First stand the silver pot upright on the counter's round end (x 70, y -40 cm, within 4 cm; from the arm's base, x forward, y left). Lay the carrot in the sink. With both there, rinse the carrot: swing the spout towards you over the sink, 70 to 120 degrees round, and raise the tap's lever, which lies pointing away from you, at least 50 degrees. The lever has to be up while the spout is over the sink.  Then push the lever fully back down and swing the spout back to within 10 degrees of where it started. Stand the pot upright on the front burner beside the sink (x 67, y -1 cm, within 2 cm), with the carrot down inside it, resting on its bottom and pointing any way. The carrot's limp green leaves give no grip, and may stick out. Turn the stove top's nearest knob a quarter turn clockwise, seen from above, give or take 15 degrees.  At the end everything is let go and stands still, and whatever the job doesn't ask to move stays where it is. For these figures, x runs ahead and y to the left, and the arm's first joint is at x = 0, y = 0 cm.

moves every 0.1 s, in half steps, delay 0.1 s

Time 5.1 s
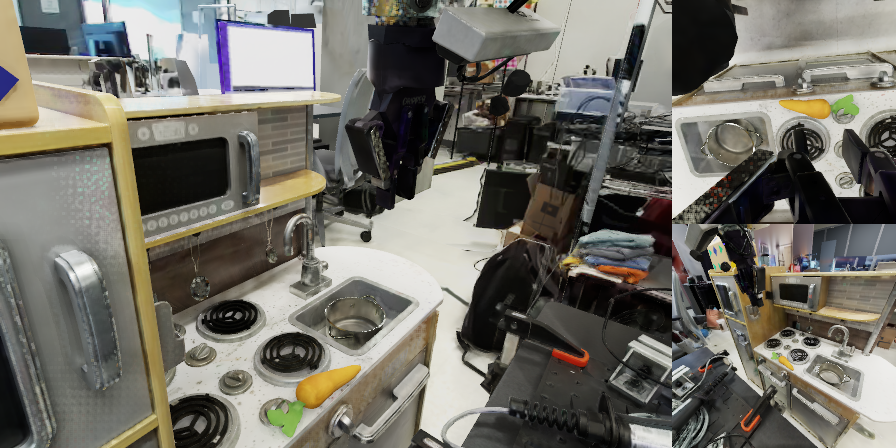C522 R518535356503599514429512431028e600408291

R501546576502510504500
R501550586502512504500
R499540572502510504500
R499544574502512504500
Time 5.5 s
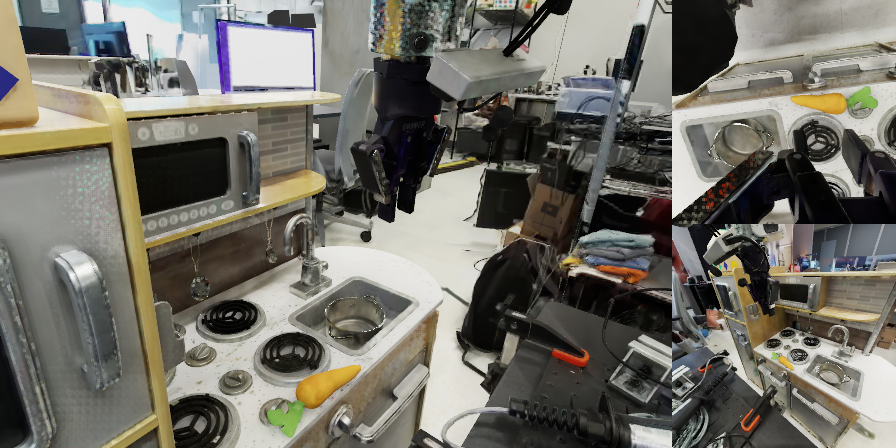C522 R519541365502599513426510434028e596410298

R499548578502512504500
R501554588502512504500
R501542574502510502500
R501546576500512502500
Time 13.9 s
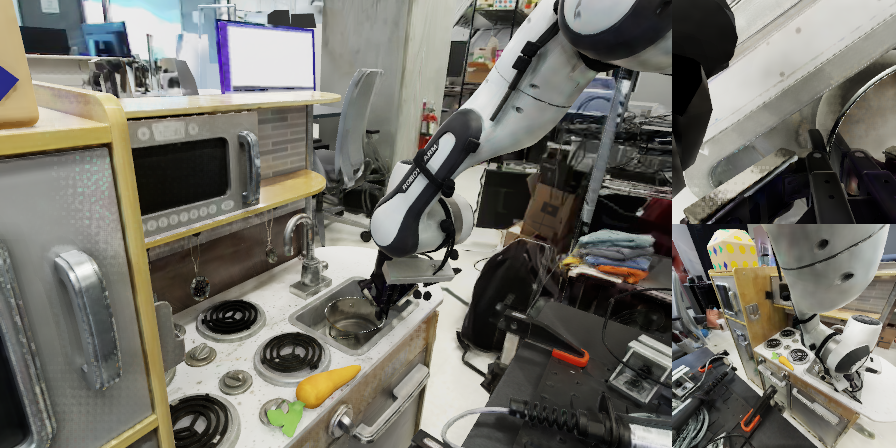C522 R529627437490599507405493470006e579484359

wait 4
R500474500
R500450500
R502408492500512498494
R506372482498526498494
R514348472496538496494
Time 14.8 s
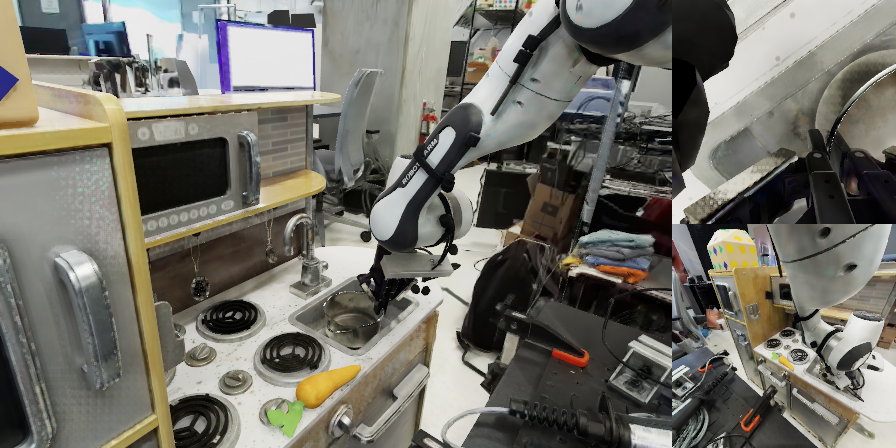C522 R528622439489599509404492473006e579481359

R526336464494546496494
R548362480492550494494
R568392497492550494494
R568428503492542494494
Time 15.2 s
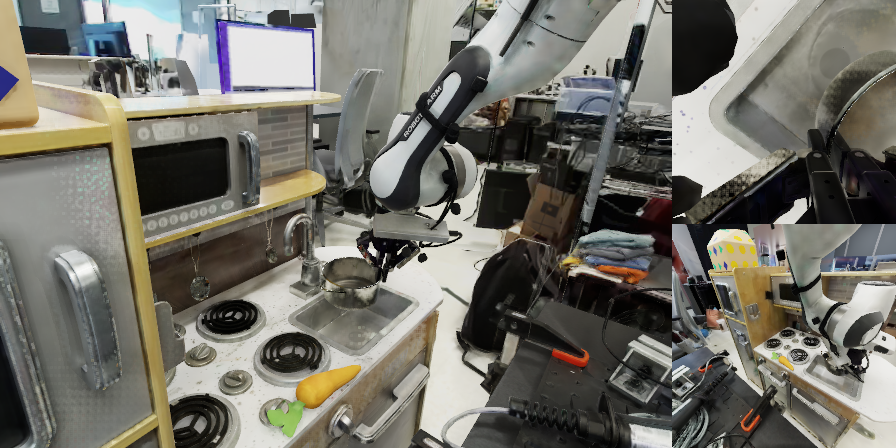C522 R528603441491599512401492493006e578466356

R570460517492536496494
R568482529492534498494
R566492543494534500494
R550494542494528500494
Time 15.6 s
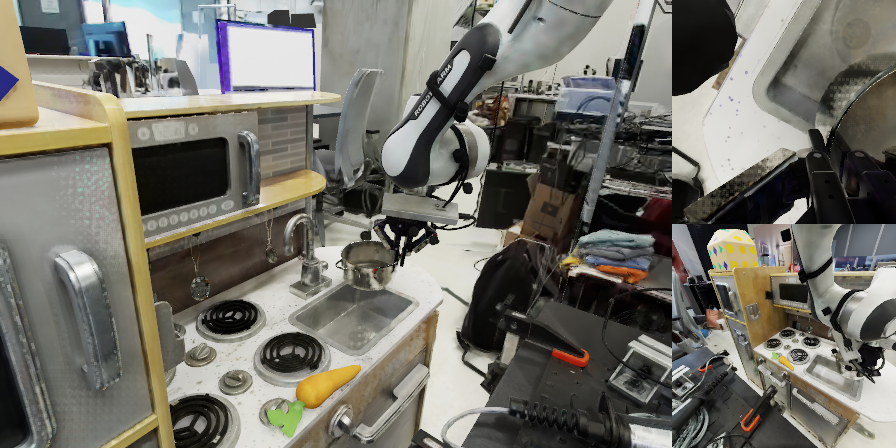C522 R538598446495599512401494512006e579462355

R546498552496528502494
R544502560496530502494
R549506570496534502494
R538506558496528502494
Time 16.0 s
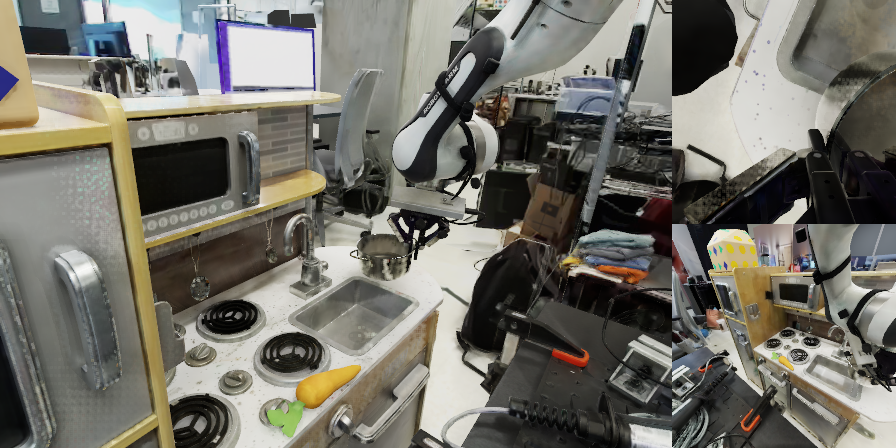C522 R547597454497599513404494526006e582465357

R536514560496532502494
R532520558496534502494
R528522554496534502494
R514530538498534504494
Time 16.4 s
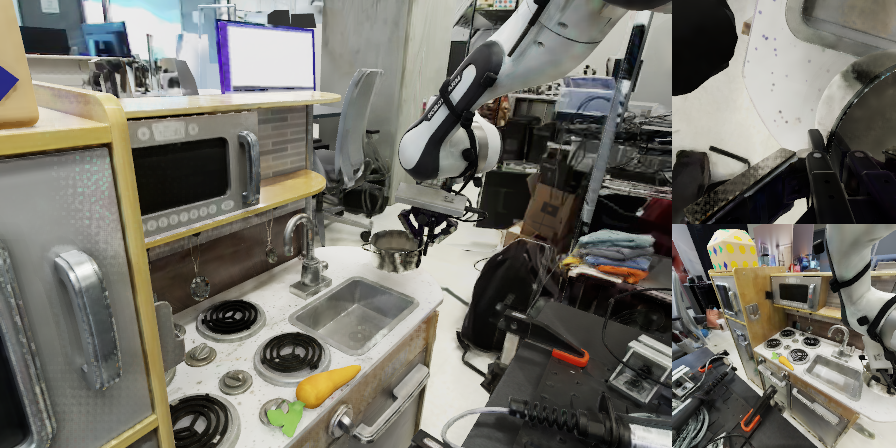C522 R554599463500599513409494540006e583471359

R502536522498532504494
R494536508498530504494
R492532502498526502494
R490518502498518502494
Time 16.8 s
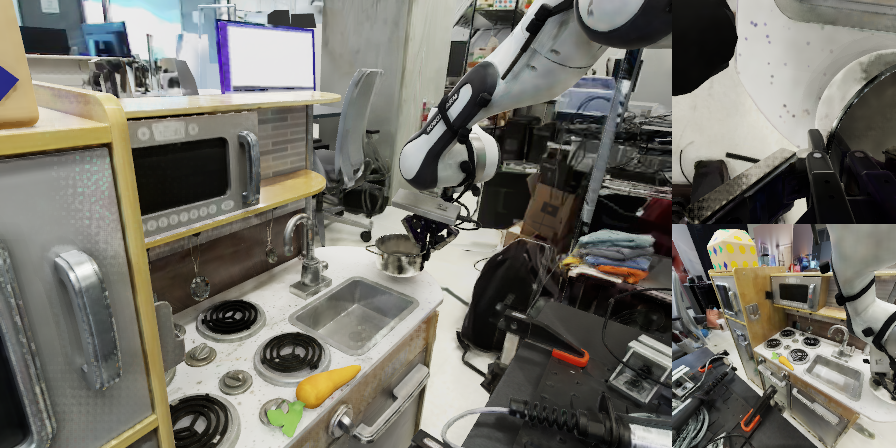C522 R556605466500599513416493554006e583479360

R490512504498512502494
R492508504498506502494
R494506504
R496508502
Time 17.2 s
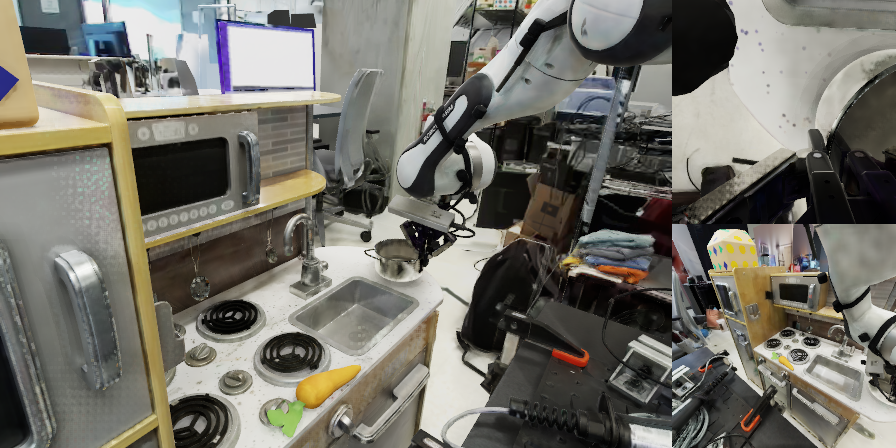C522 R556608466501599513419493558006e583482361

R496510502
R496510500
R494506500
R496502500
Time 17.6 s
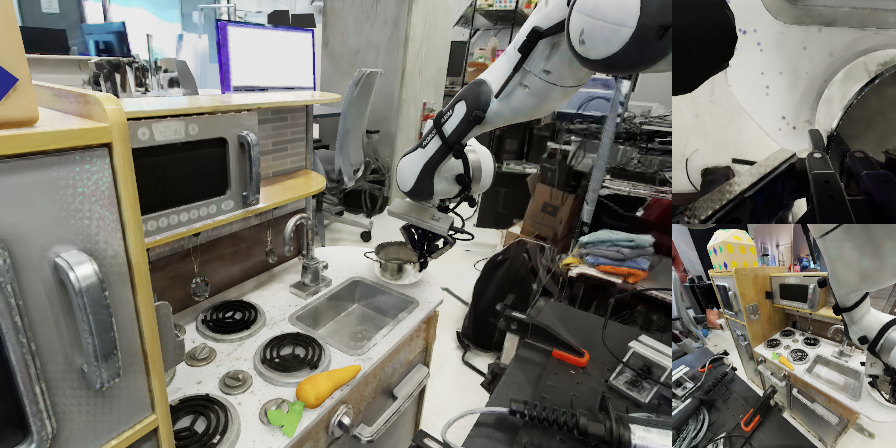C522 R556610466501599513419493558006e582484361

R496502498
R496502496
R498502496
R498502496
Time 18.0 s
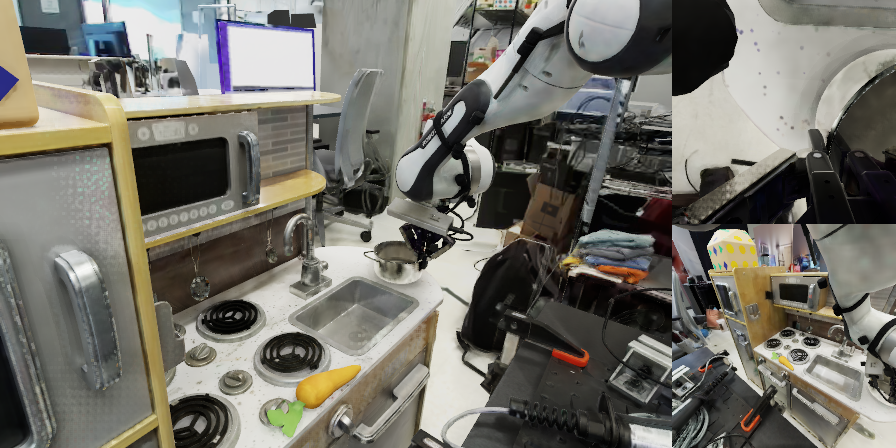C522 R556610467500599513419492559006e582484361

R498502498
hold
hold
hold
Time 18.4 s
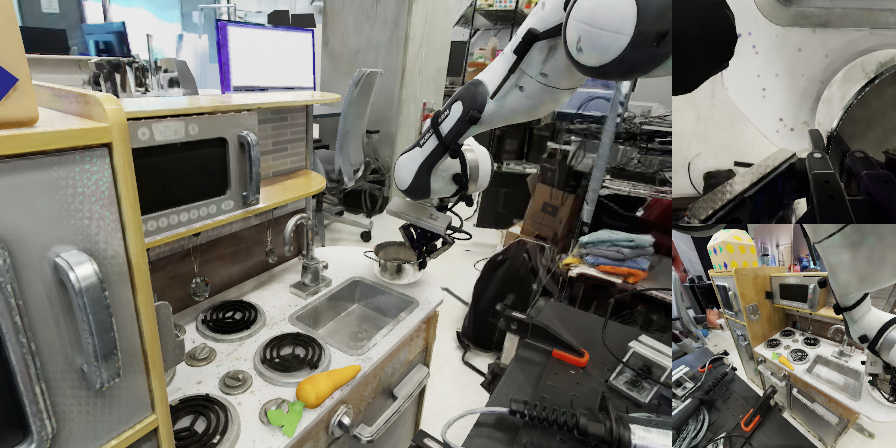C522 R555610467501599513420493560006e582485360

hold
hold
R502502496
R500502496
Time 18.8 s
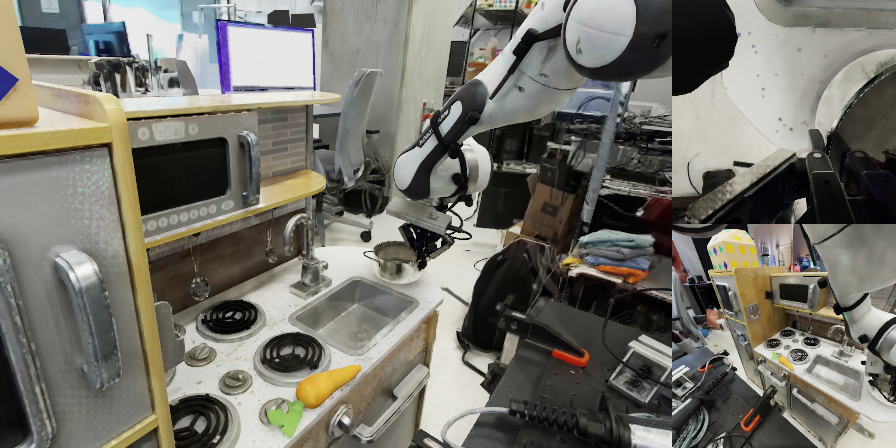C522 R555610467501599513420493559006e582485360

R502502496
R502502496
R502502496
R502502496
R502502496
R502502496
R502502496
R500502496
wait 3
R500502496500500500540
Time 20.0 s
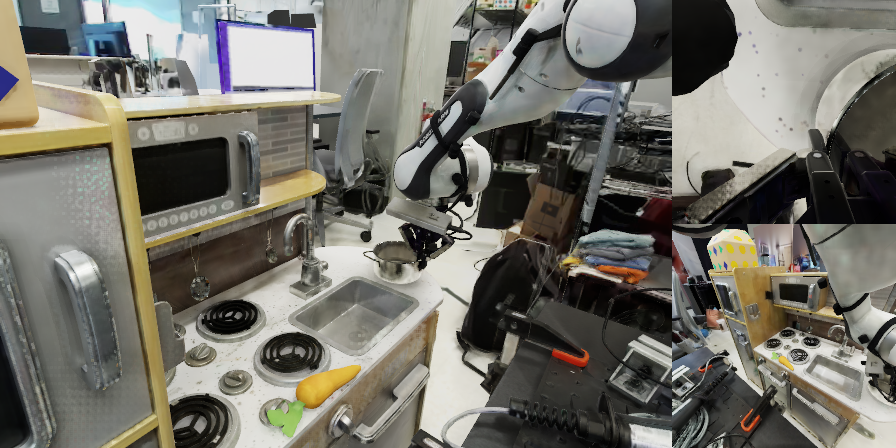C522 R555610467500599512420493559006e582485360

R500500496500500500540
R500468498500498500540
R496426506502496500540
R490400506502480498531
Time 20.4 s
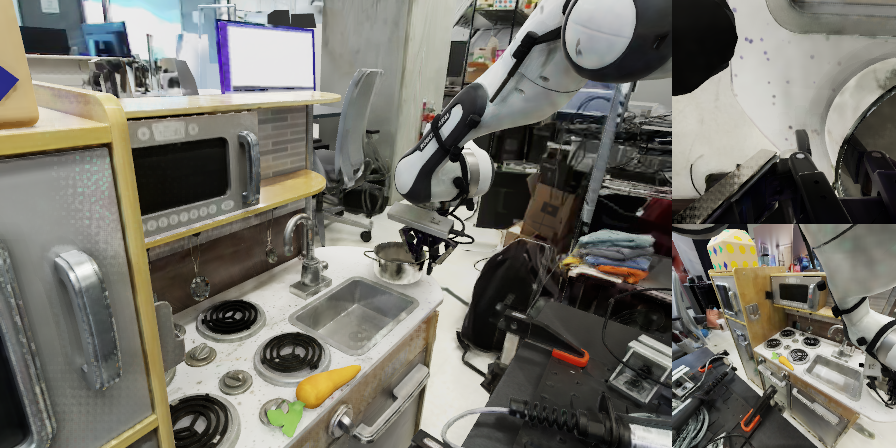C522 R556612465501599511419494558029e582484360

R490388498500466498523
R486396480498454496515
R484410466498448494507
R478432450498446492500
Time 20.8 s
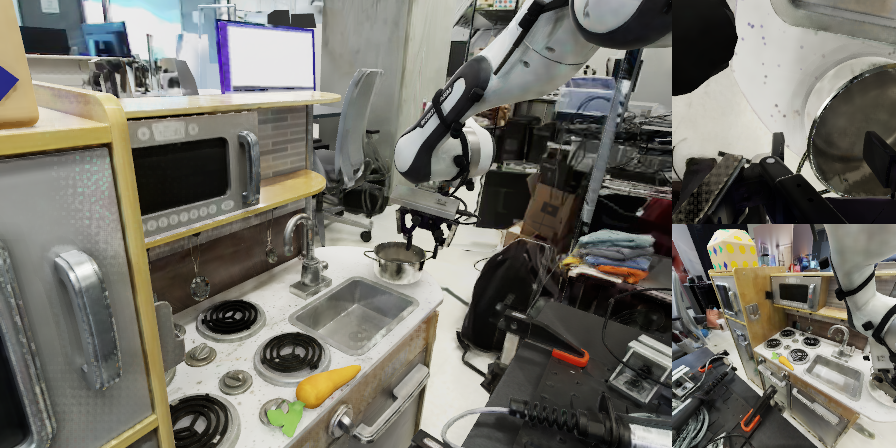C522 R554601466500599512410494544057e582477360

R475446438498446492500
R469458430498446494500
R465464428500446494500
R461468426502444496500
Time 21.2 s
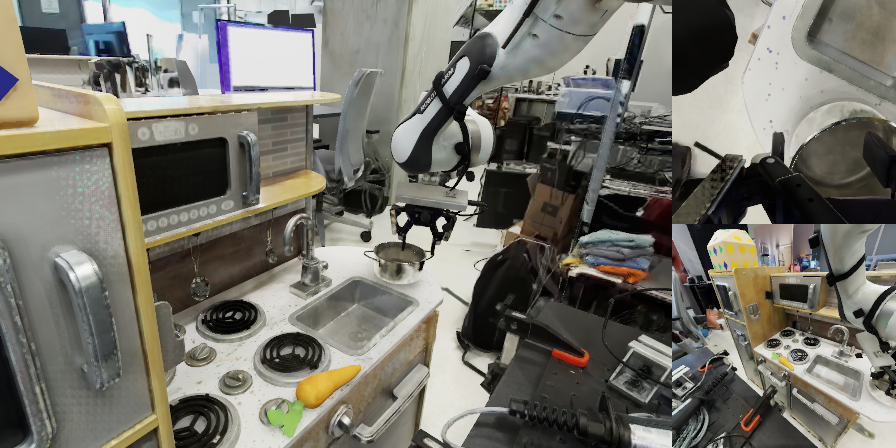C522 R549597457500600508402498518057e581468357

R461468426504444496500
R461468426504444496500
R461466428504444496500
R461464430504444496500
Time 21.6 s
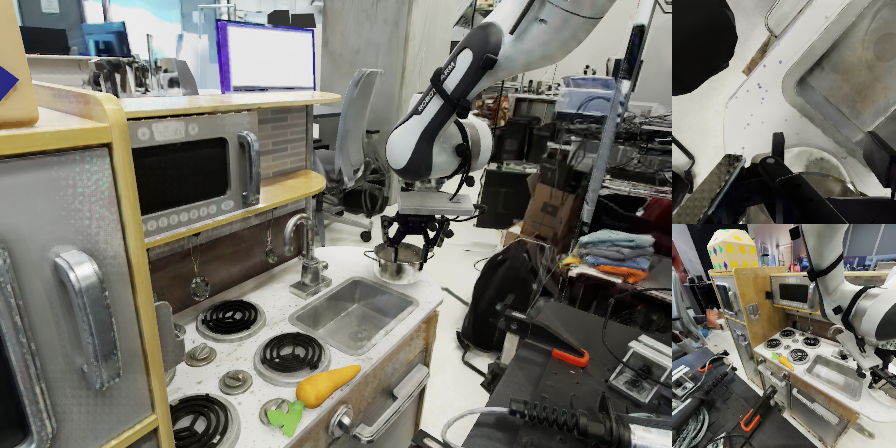C522 R542598445499600507400500490057e580462355

R461464430506444496500
R461464432506444496500
R461466432506444496500
R459466432504444498500
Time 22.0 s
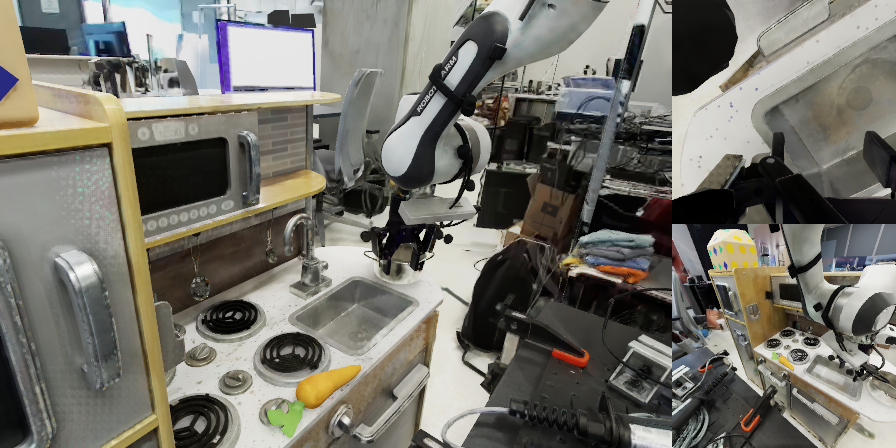C522 R536598434499600505407501463057e579457353

R459468434504444498500
R459468436506446498500
R459468438506446498500
R459468438506444498500
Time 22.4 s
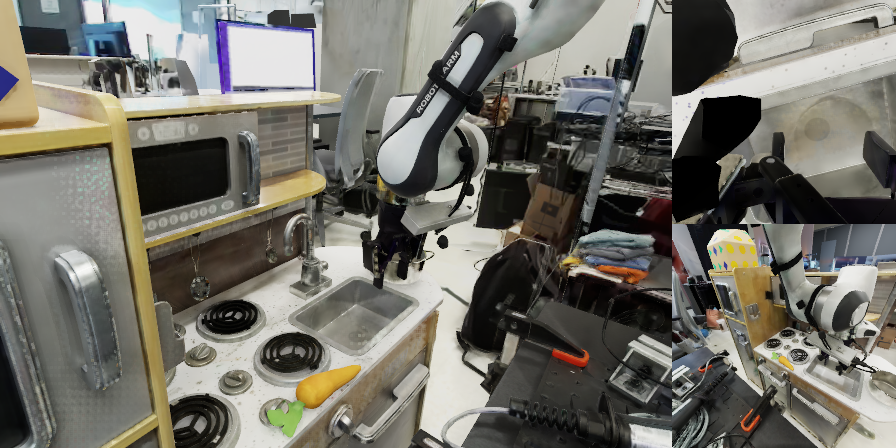C522 R529598422499600504421502438057e578453350

R457468438506444500500
R458468440506444500500
R458468440506444500500
R458468440508444500500
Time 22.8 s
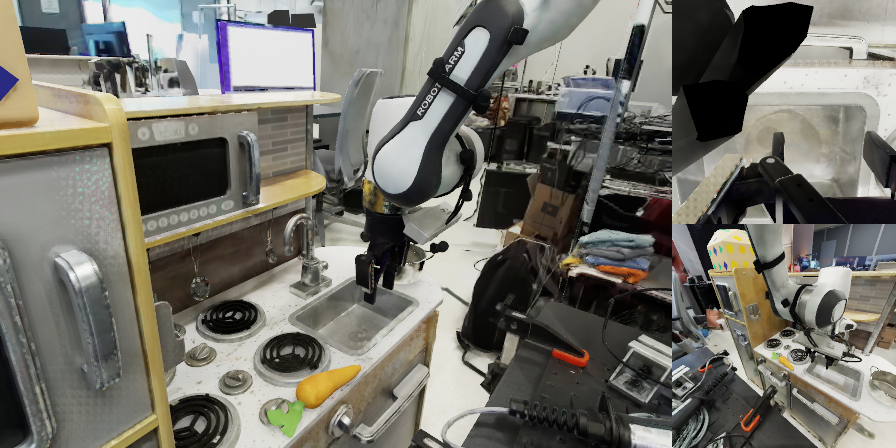C522 R523599410499600502442501419057e577451348

R456468440508444500500
R456468440508444502500
R454470442506444502500
R456470442506446502500
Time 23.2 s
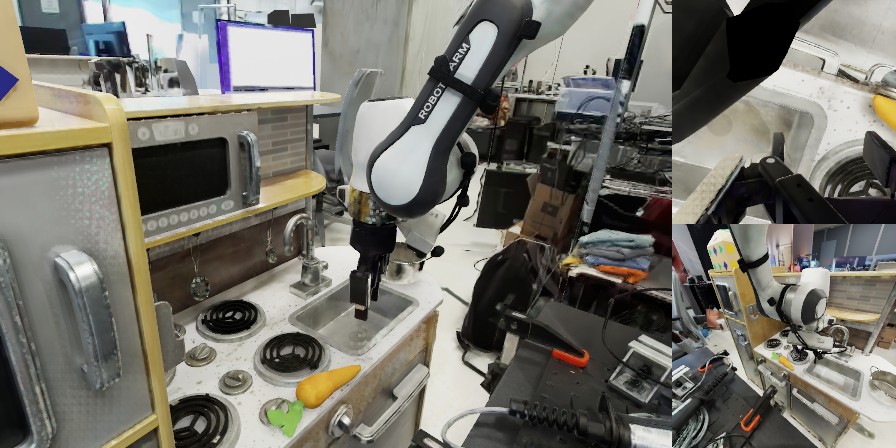C522 R516599399499600502467501406057e576449346

R456470444506446502500
R456472446508444502500
R454474448508444504500
R456476452508444504500
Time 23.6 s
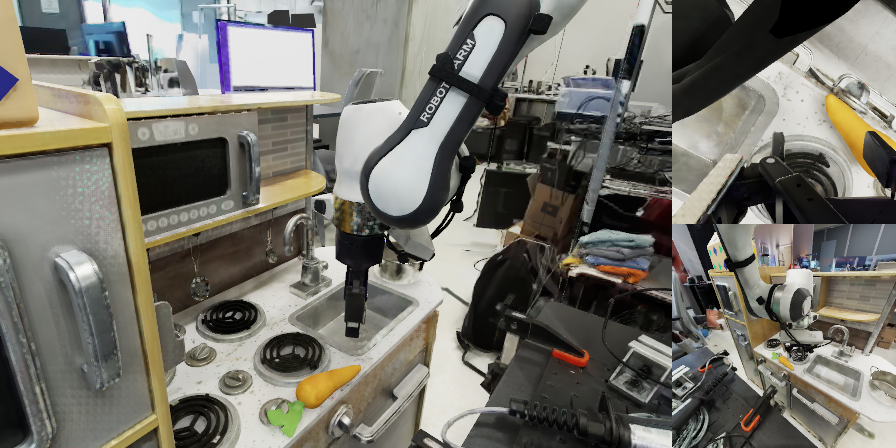C522 R510599388499600500494500400057e574448344

R458480454506444504500
R460484460506444504500
R462488466506446504500
R470490484506462504500
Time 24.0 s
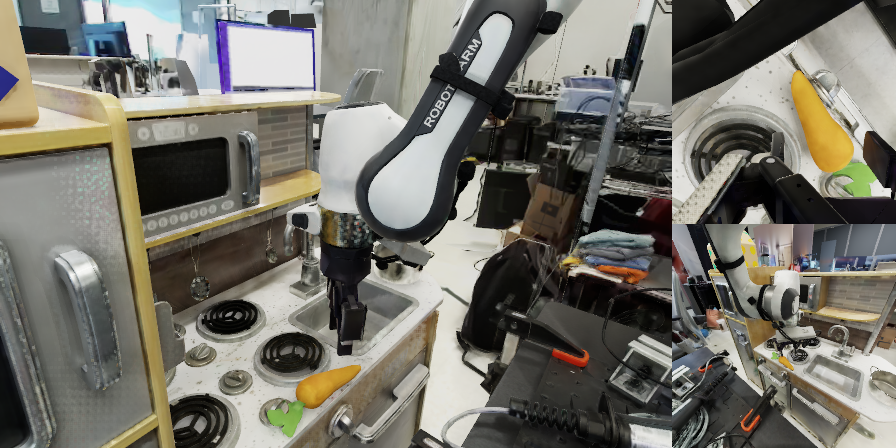C522 R505599378499600499523500403057e573448343

R472496490506464504500
R472502496506466504500
R472506496506466504500
R474502502506476506500
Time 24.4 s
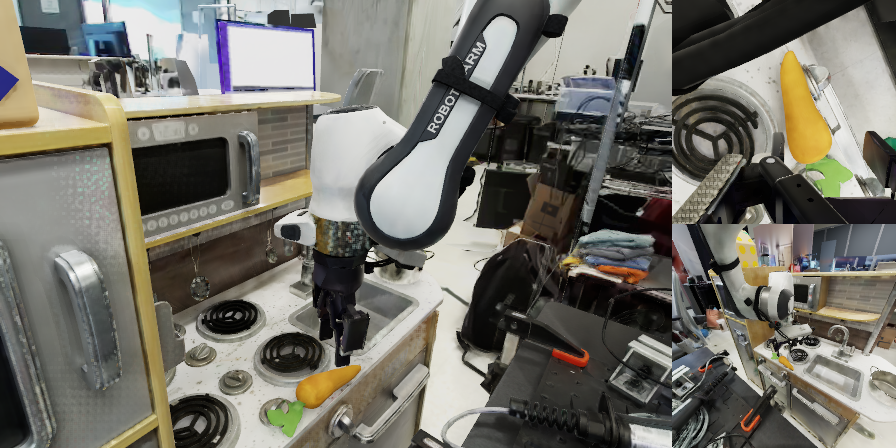C522 R503600374499600499539500408057e572448343

R474502508506478506500
R474502514506480506500
R472504518506478506500
R470506518506478508500
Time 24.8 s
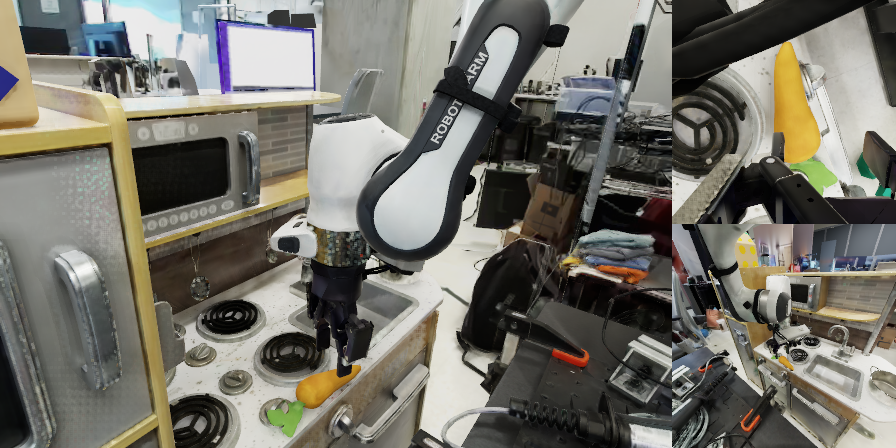C522 R503603371500600499551499414057e571450344

R468508520506478508500
R468506520506484508500
R470500522506490508500
R470494524506494508500
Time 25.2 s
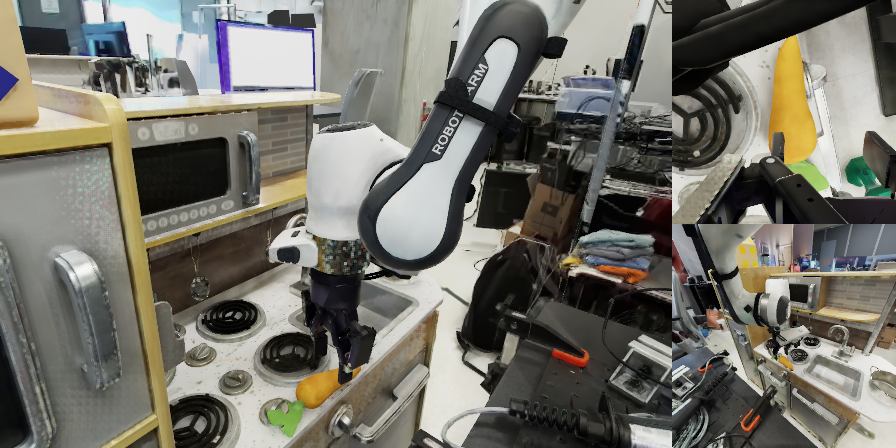C522 R502605370500600499559499419057e571451344

R472490526506496508500
R472488526506498508500
R472488526506498508500
R478492522504500506500
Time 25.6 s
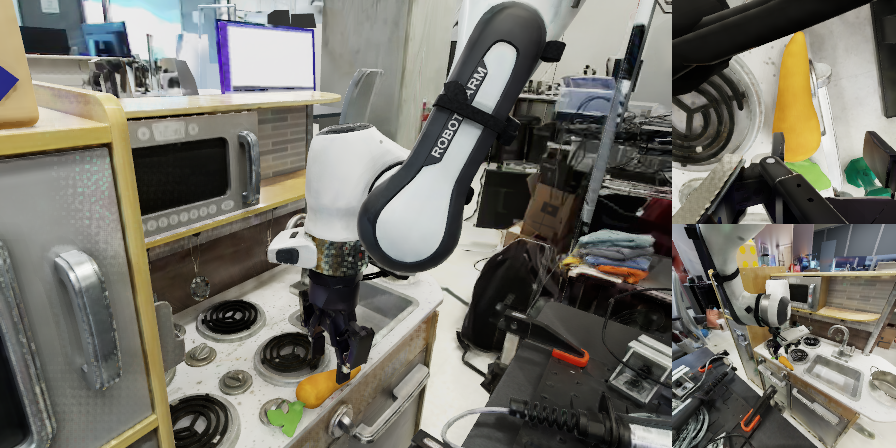C522 R501605371499600500560501420057e570452345

R486496514
R494500506
hold
hold
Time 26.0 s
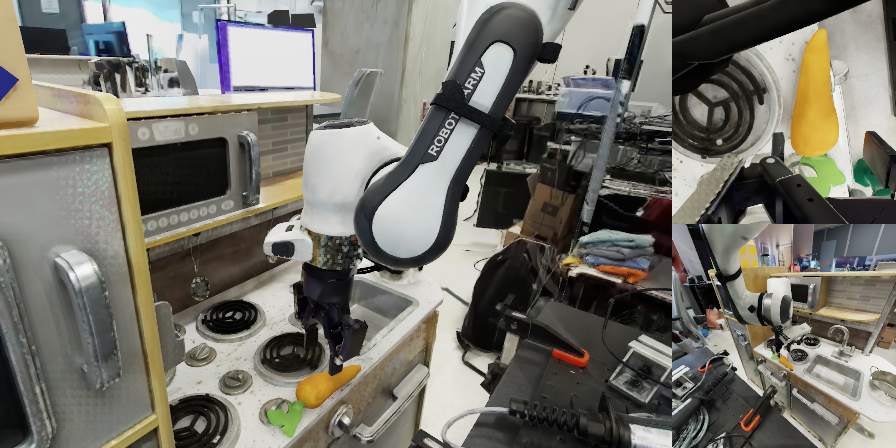C522 R499604373496600501561503421057e571452345

hold
hold
hold
hold
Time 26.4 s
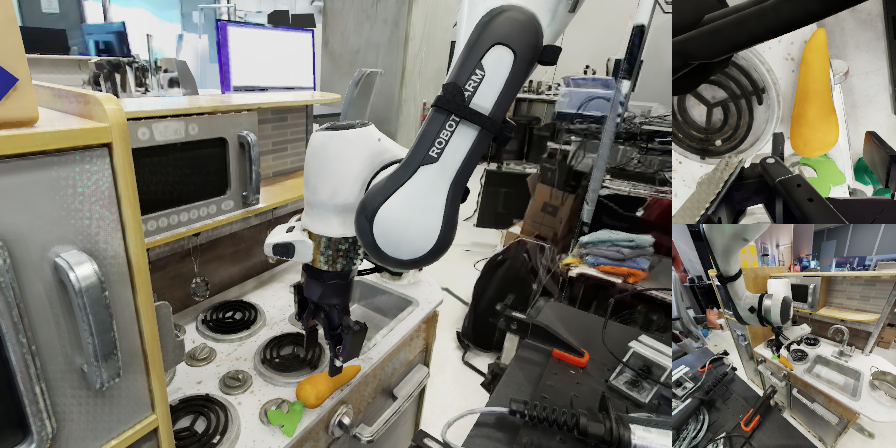C522 R499604373496600501561503420057e571453346

hold
hold
R500520502500500496500
R500536502
R500544504500500494500
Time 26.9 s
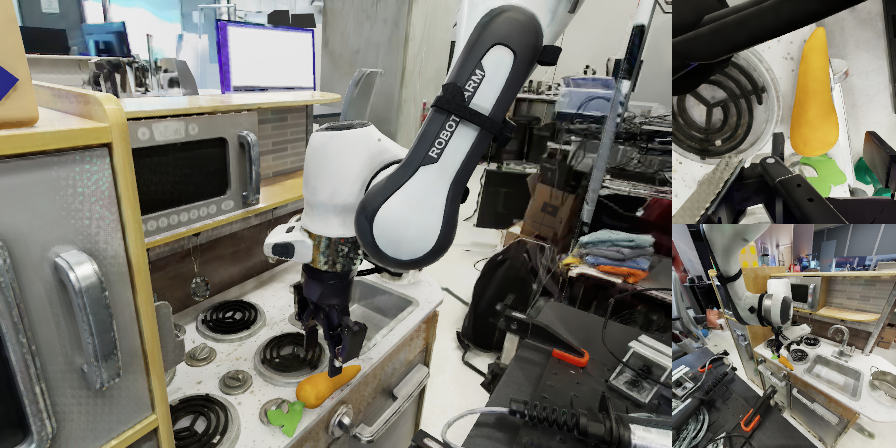C522 R499605373496600501560503420057e571453346

R500550504500500494500
R500548506502498494500
R498542508504498494500
R498530508504498496500
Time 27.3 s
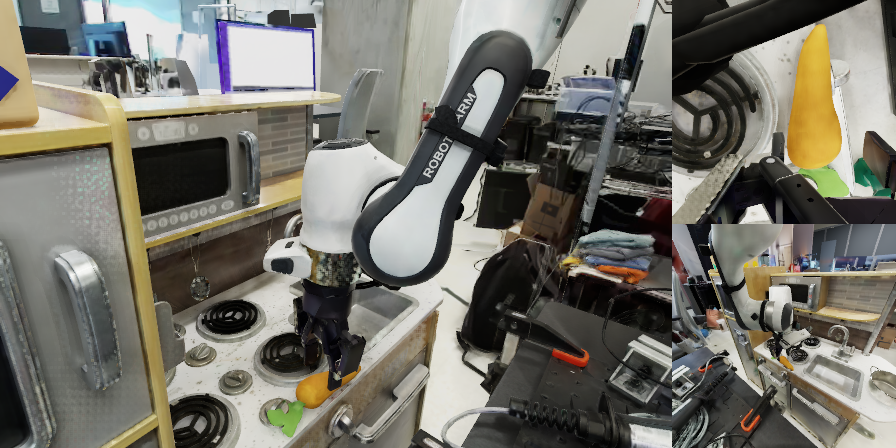C522 R499611372497600499560501420057e569458347

R498524508
R498522510
R500524510
R500526510
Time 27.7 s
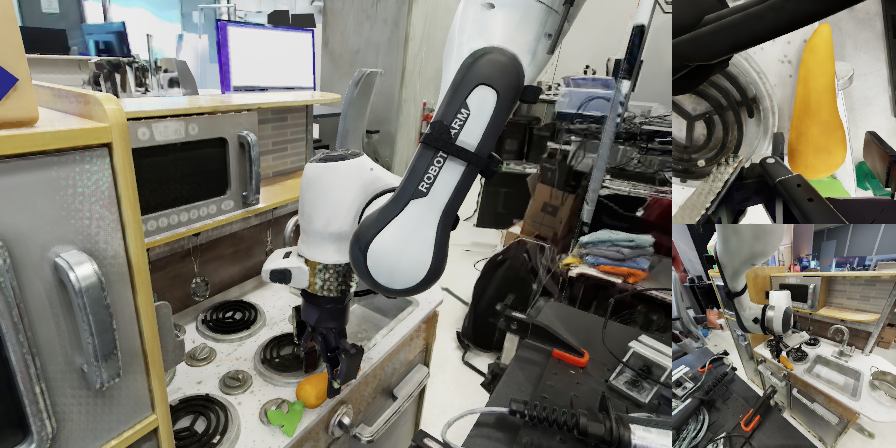C522 R499614372498600499560501420057e568461348

R498526508
R498520506
R498514506
R498510508
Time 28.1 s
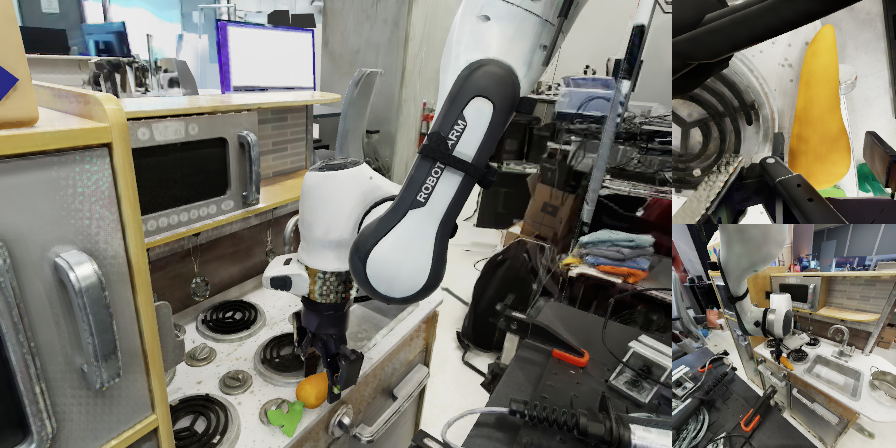C522 R499617373498600499560501420057e567463348

R498506508
R498506508
R498504506
R500504502
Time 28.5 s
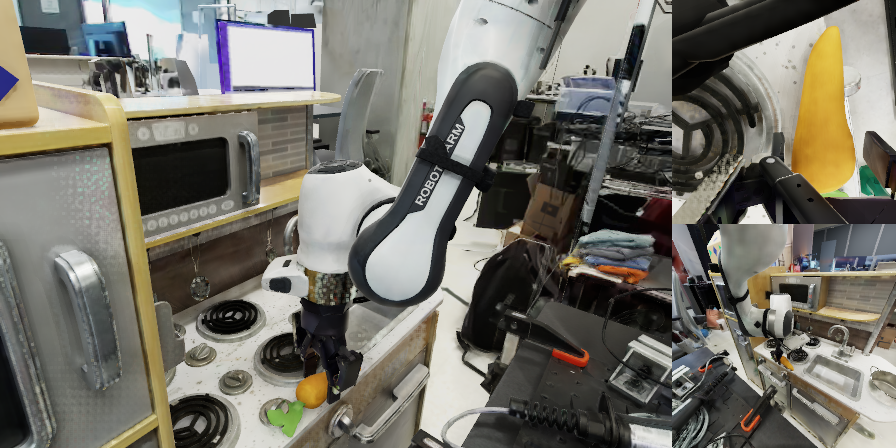C522 R498617373498600500561501420057e567463348

hold
hold
hold
hold
